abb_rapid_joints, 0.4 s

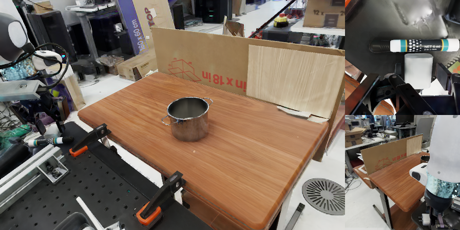R joints 37 17 6 -156 -18 174 14, 262 277 5, 0 0 -100, -72 70 0, 53. Camera 174 -361 358, 53 65 -55, 72 -68 -12
MoveAbsJ [36.6,17.4,5.8,-156.4,-18.1,173.5,14.5], vmax, fine, tool0;
g_MoveTo 52.6;

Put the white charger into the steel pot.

MoveAbsJ [36.9,18.4,5.4,-155.6,-18.2,173.8,14.5], vmax, fine, tool0;
g_MoveTo 48.4;
